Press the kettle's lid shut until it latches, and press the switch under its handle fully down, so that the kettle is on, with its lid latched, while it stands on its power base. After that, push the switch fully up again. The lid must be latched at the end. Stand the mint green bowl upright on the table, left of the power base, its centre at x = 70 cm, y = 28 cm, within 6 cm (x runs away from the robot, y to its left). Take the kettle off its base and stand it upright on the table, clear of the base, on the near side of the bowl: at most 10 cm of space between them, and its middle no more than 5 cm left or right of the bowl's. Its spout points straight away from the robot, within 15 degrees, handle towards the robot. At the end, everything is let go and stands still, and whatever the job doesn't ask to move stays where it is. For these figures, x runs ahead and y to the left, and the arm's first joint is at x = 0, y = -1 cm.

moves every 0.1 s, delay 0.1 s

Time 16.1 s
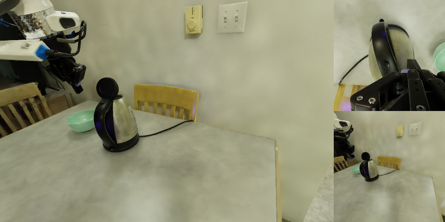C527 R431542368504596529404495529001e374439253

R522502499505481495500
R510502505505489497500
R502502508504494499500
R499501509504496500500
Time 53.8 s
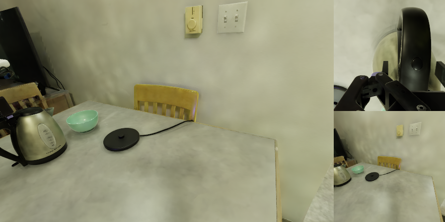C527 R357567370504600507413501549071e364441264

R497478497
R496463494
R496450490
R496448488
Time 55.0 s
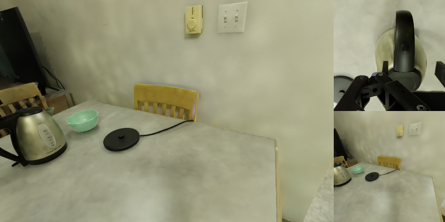C527 R355549368504600507413500549071e365439254

R501499497
R501499497
R501499497
R501499498
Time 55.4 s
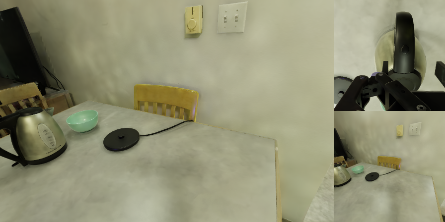C527 R355549368504600506413500549071e365439253

R501499498
hold
hold
hold
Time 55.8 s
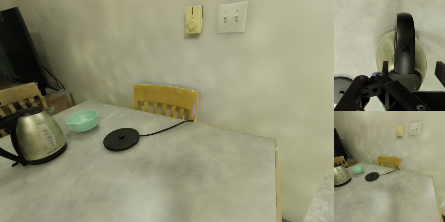C527 R355549367504600506413500549071e365439253

hold
hold
hold
hold
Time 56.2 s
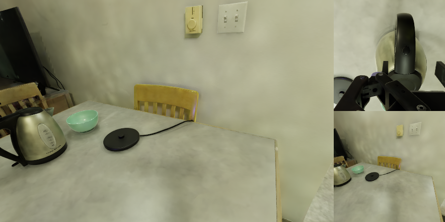C527 R355549367504600506413500549071e365439253

hold
hold
hold
hold
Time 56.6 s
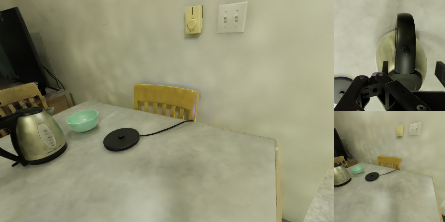C527 R356549367504600506413500549071e365439253

hold
hold
hold
hold
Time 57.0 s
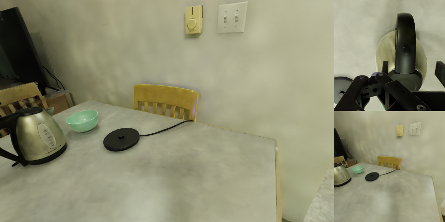C527 R356549367504600506413500549071e365439253

done
